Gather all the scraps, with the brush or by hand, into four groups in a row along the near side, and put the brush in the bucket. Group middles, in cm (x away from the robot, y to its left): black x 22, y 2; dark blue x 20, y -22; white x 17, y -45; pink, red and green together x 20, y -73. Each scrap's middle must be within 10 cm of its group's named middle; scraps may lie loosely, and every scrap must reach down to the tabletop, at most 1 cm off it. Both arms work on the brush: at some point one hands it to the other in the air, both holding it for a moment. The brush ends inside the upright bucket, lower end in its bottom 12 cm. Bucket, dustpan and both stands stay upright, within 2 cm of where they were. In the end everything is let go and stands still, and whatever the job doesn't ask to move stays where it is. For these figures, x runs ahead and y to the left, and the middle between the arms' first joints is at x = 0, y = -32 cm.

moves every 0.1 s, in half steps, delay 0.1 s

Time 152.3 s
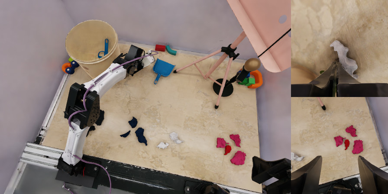C570 R588610242538557573588501453060 L482685362516583554551539424000

L521478450494504501500
L502464454488504503500
L498444440471522492500
L501422422455542480500
L505410427454550472500
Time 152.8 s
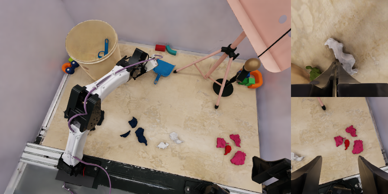C570 R588610242538557573588501453060 L485684354517587546547533418000

L496402444460550468500
L487414468474538473500
L487430480484530482500
L496454479490522487500
L504472479492516491500
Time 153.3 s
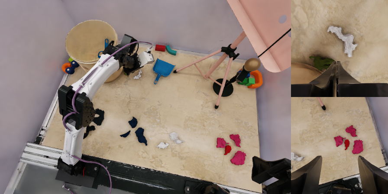C570 R588610242538557573588501453060 L482672351536590525534513407000

L505486478494512494500
L504490484495510496500
L504488488497508495500
L505488490497508495500
L505488492500506496500
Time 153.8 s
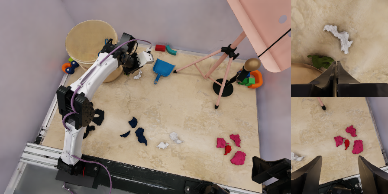C570 R588610242538557573588501453060 L483670349538590521530509405000

L502488496
L500488500
L498488501
L498490501
L498490501
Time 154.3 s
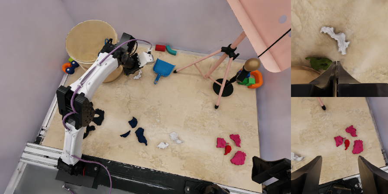C570 R588610242538557573588501453060 L483670348540590519528508404000

L498490501
L498490501
L497494499
hold
L499504498
L499508498
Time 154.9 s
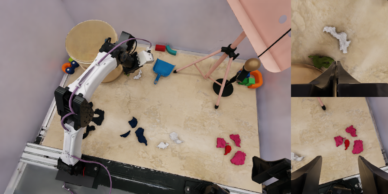C570 R588610242538557573588501453060 L483668348540589521528510404000

L499510498
L499510498
L499508498
L500506500
L501504502
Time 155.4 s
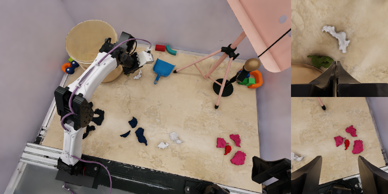C570 R588610242538557573588501453060 L483668348540589520528509404000

L499504503
L501504502
L510522501492484495540
L518540503485468491540
L524564504482464490540
L528590504478464490514
L523602500479476496510
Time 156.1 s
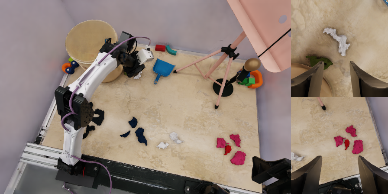C570 R588610242538557573588501453060 L485670349542588522540504409049

L518600496483484499500
L512578493487492501500
L512556493491496501500
L512540497494498501500
L511536495
